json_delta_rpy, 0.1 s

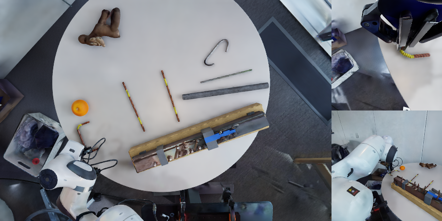R 430 620 20, 0 0 -100, 33 -94 0, 8. Camera 757 231 1100, -13 1 -99, 1 -100 -1

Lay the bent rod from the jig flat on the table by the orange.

{"arm": {"grip": 0.03}}
